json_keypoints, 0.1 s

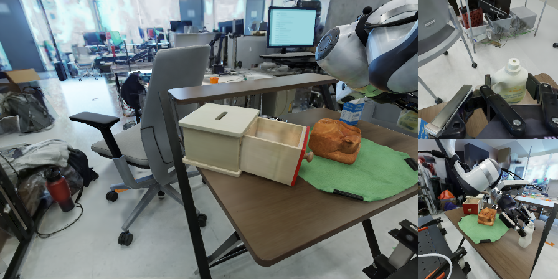R 556 -245 91, -20 -85 -48, -97 24 -2, 55. Camera 265 454 281, 84 -31 -46, -36 -93 -2
{"arm": {"points": [580.4, -142.3, 149.2, 592.8, -253.8, 92.3, 519.6, -235.4, 90.4]}}

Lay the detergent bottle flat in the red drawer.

{"arm": {"points": [575.3, -102.1, 225.8, 567.2, -197.3, 151.2, 533.7, -186.5, 149.4]}}
